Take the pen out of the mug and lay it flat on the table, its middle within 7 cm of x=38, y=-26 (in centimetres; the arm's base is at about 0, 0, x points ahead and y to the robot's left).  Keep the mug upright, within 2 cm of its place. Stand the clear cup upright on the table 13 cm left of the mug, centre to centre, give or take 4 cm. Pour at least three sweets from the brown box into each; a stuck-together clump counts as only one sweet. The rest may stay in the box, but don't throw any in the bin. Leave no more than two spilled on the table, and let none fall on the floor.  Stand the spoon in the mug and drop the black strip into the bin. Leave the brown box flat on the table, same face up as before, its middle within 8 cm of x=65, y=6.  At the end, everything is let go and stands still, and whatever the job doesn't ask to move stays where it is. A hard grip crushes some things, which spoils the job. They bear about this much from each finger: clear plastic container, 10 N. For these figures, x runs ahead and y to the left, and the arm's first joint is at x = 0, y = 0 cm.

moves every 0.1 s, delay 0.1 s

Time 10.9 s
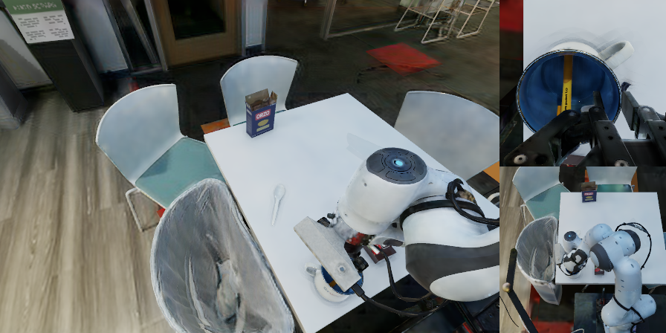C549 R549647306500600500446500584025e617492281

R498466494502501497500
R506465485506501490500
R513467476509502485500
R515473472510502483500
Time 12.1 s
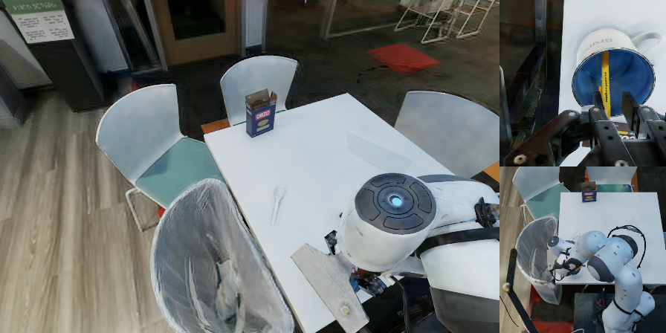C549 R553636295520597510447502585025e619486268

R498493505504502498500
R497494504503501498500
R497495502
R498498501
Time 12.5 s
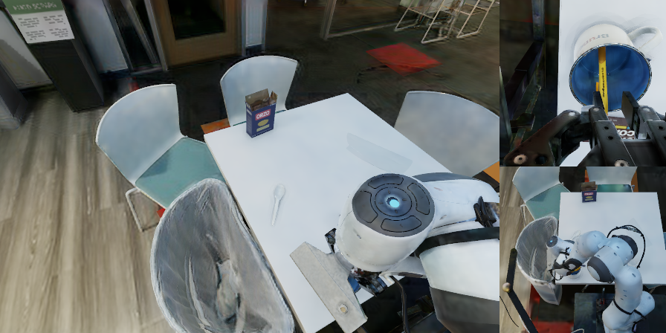C549 R553634296522597513448500586025e619486268

hold
hold
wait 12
R501507500
R502512501
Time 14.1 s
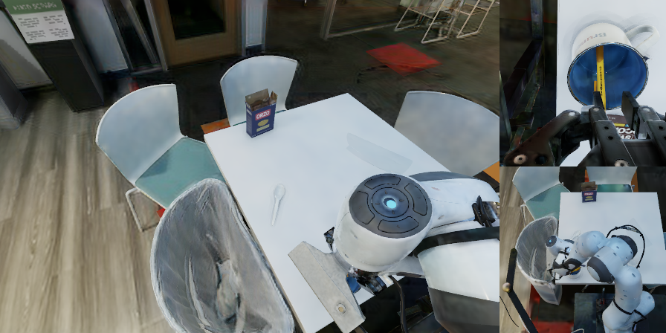C549 R553634296523596513448500586025e618487268

R505524503500499501500
R507535504500498501500
R507540505
R507541503
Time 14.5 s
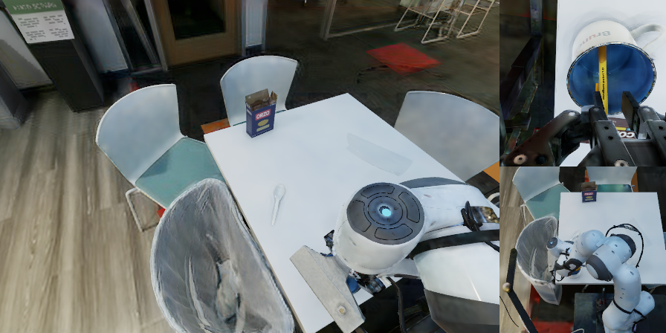C549 R556641298524596514446501584025e616489270

R503532502
R500523501e484510500
R497512501e490505496
R495505500
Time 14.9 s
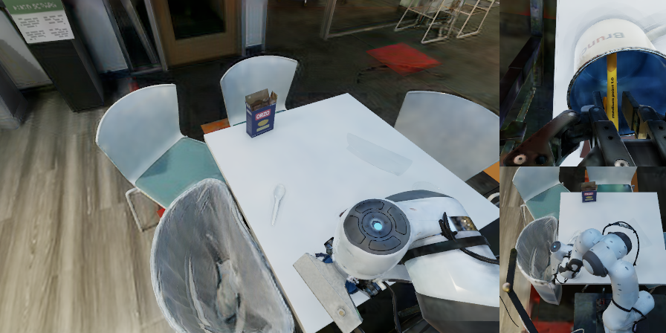C549 R558650299524596514446502584025e611493273

R494501499
R494500499500502503500
R495500500500502503500
R495500500500502503500
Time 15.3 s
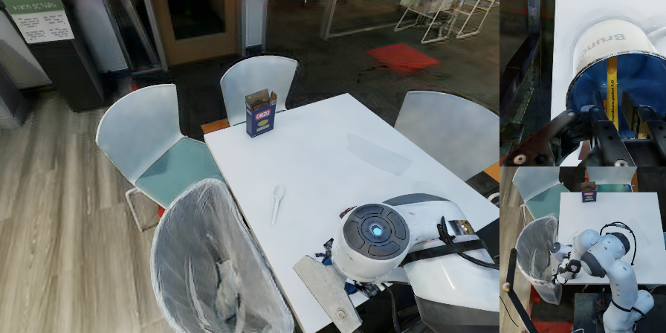C549 R558650299523596515445501584025e610493272

R496500499
R498500498
R500500498
R501500498
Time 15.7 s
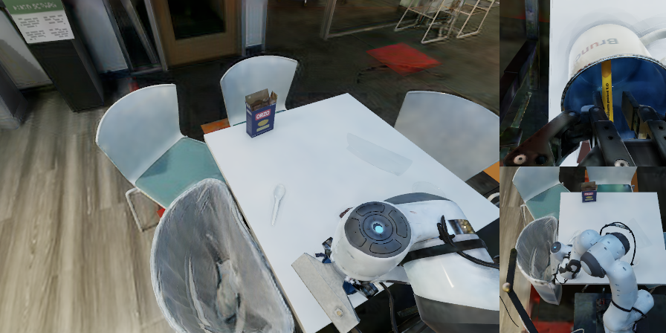C549 R557650299522597514446500584025e610493272

hold
hold
hold
hold
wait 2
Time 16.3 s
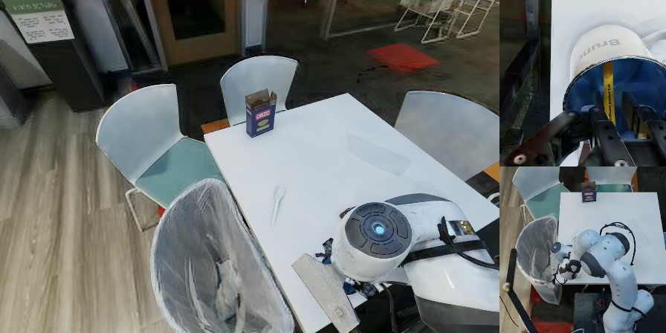C549 R557650298522597514447500585025e610493272

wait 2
R500499500500500500475
R500499500500500500475
R500499500500500500478
R500499500500500500488
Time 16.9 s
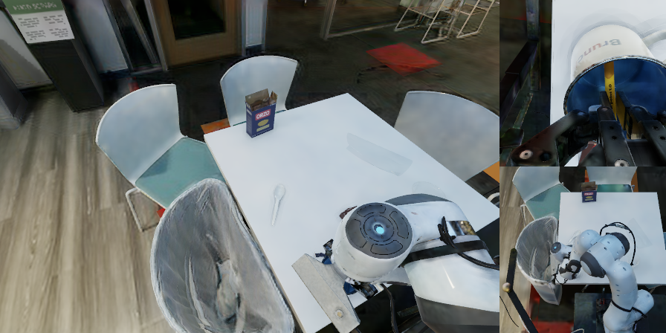C549 R557650298522597514447500585011e610493272

R500499500500500500490
R500499500500500500490
R500499500500500500490
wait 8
R500493500
R501487501
R503470501
R505455502
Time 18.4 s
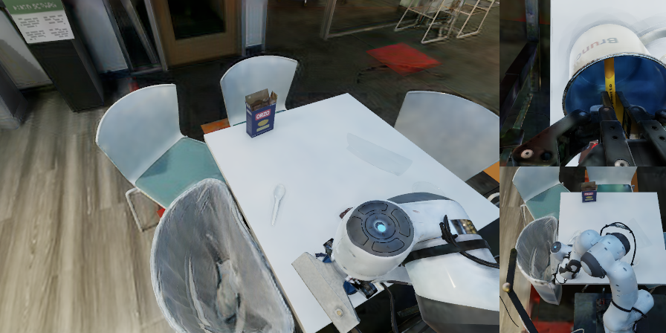C549 R556649298521597514447499585010e611492271

R509439503499498498490
R513429505499497498490
R527430513496492499490
R540436520493487500490
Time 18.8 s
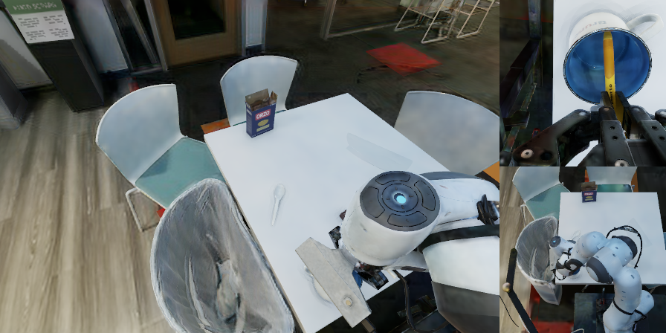C549 R557631300521597513447500585010e623484265

R559446530489481501490
R572453536486476501490
R581463541485473502490
R584470543484472502490
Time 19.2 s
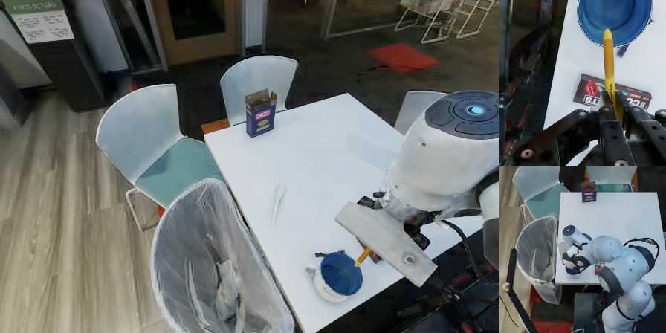C549 R573616310517598505431508572010e639477257

R585479543484471502490
R583486542483471502490
R581492542483471503490
R580495543482471503490
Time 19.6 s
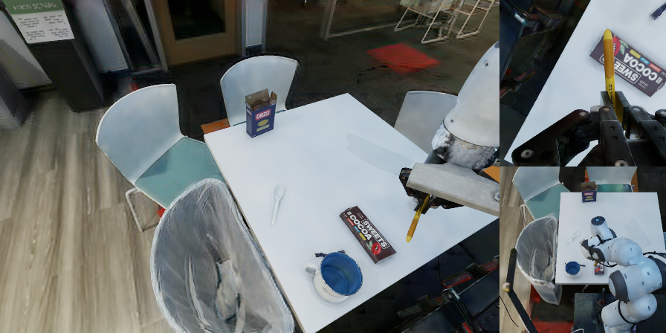C549 R598611324514599493414515549010e651476254

R579497544482471502490
R578497547482471502490
R577501551482471502490
R577507554482471501490
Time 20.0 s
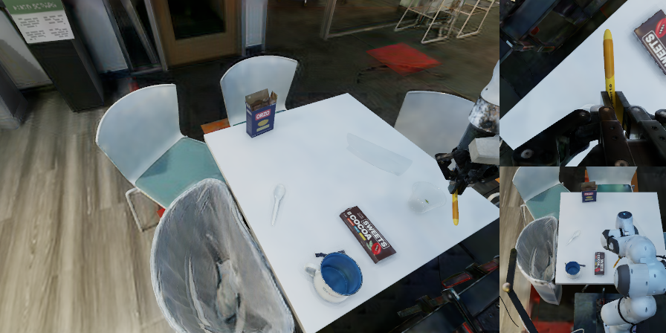C549 R622610335512597481403516520010e653476259

R577519555481470500490
R577528556480469500491
R573543554479468499490
R569555552478468499490
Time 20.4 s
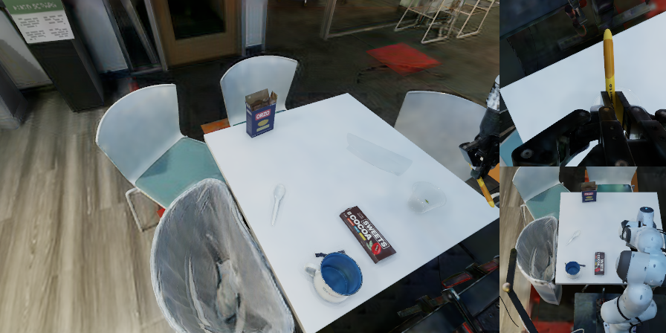C549 R645614348516594471402513489010e649480272

R561568548478469499490
R555578544479470499491
R548582539480473499490
R542584537482475500490
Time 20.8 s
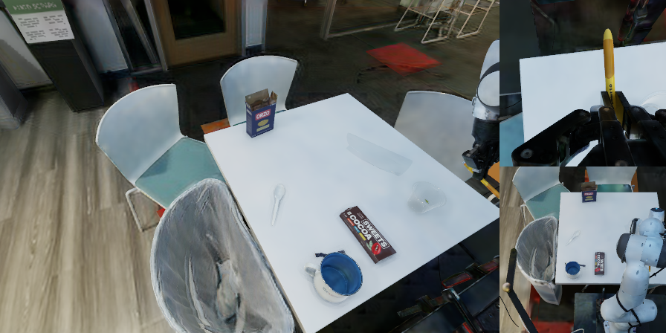C549 R661632357525588460409507459010e642492294

R533579532486480500490
R527574529489484500491
R519563523493488499490e493558544
R514554519495491499490e494550534
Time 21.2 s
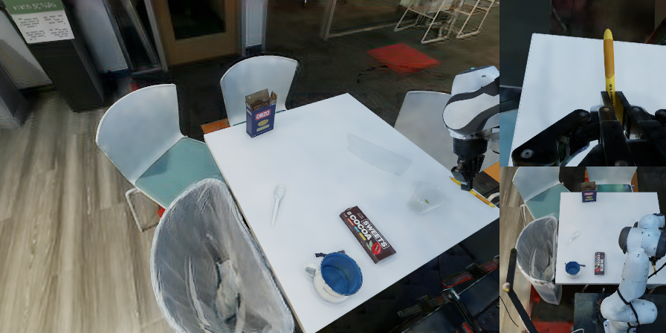C549 R668650361530584455416501446010e639505309

R509541515497494499490
R506531513498496499490
R504521511
R503515510
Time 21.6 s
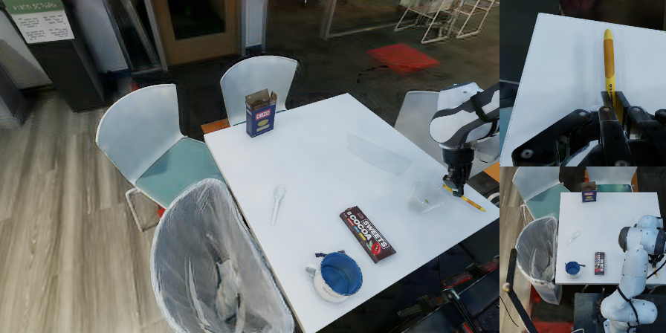C549 R670660364533582454419500442010e638514315

R503511509
R503510508
R503510507
R503510506
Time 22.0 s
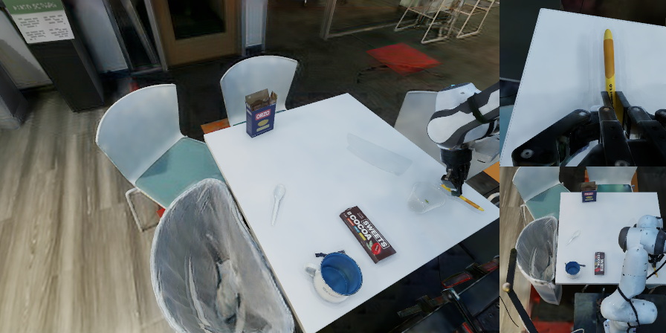C549 R670660364533582454419501442010e638516316

R503510504
R503508503
R502505502
hold
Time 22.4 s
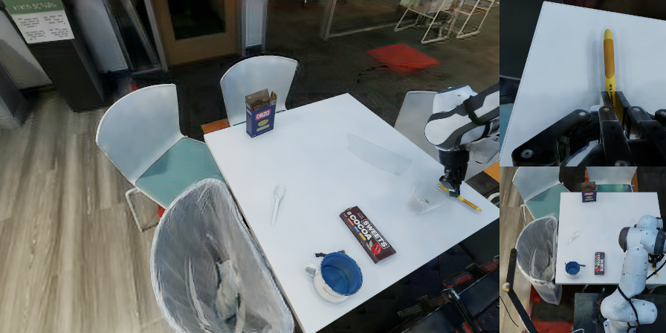C549 R671663366534582454419500441010e638518317

R500498500
R499497499
R499496499
R499497498
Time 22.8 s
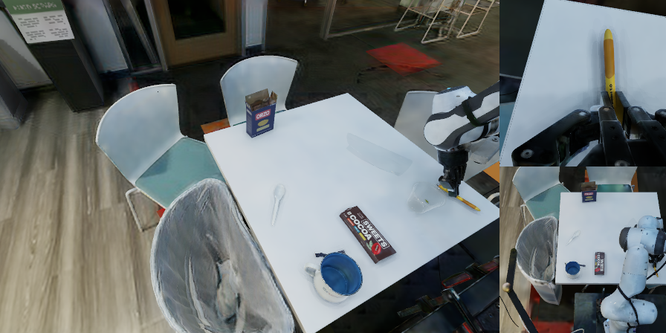C549 R671663366534582454420500441010e638519318

R500496498
R500496498
R500496498
R500497498
R500497498
R500497498
R500497498
R500498498
R500499498
R500500498
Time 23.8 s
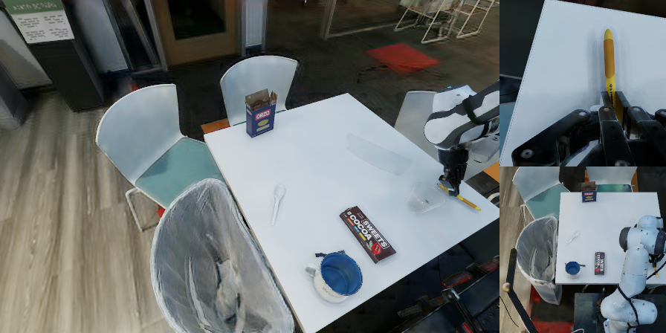C549 R671663366534582454419500441010e638518318

R500500498
R500500498
hold
hold
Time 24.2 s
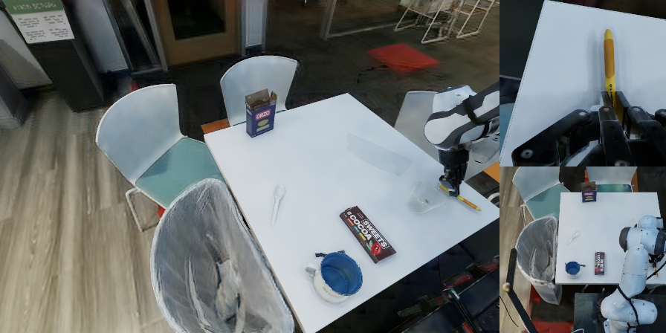C549 R671663366534582454419500441010e638518318

hold
hold
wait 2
R500501501501500500540
R500501501501500500540
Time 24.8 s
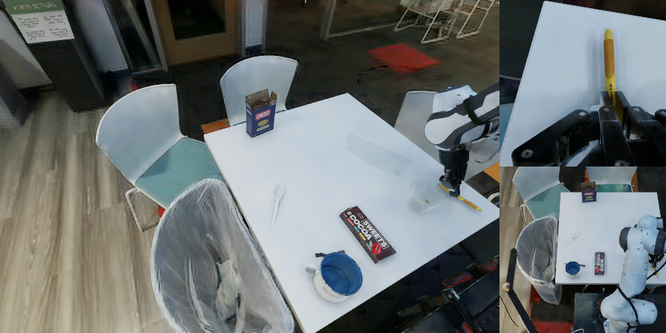C549 R671663366534582454420499441010e638518318

R500500501501500500540
R500500501501500500540
R499496504501500500540
R497493506501500500540
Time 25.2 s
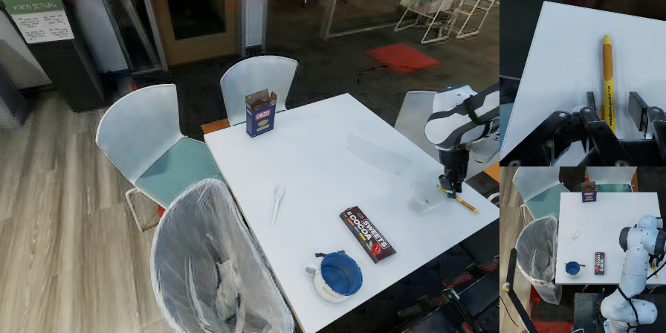C549 R671662366534582454420500441047e638517317

R492480510500499499540
R487469514500498499532
R480452512497492495522
R474439509496487492513
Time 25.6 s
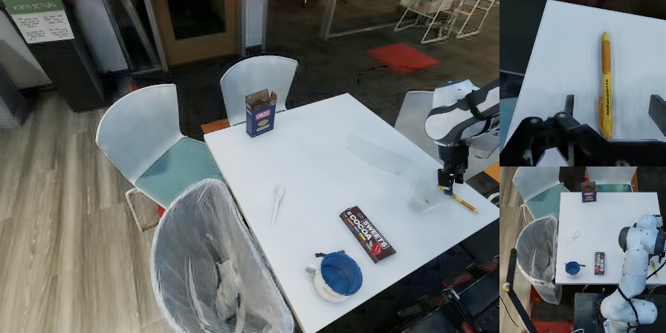C549 R668656369535582456422500438084e636514314

R466435502494480488500
R460436494493476486500
R449449484492472483500
R441461476492469482500
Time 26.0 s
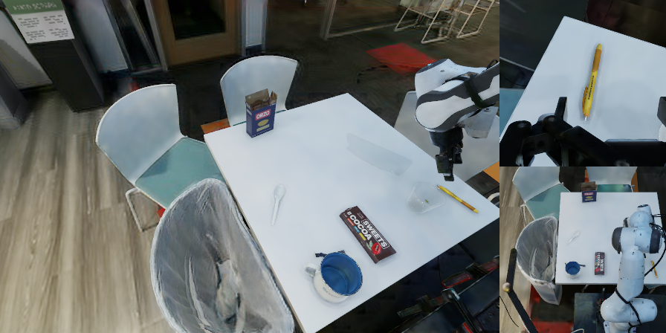C549 R656638369555575462439504421088e628507306

R434478472492468481500
R431490471492469481500
R436503474492471482500
R442511479493473483500
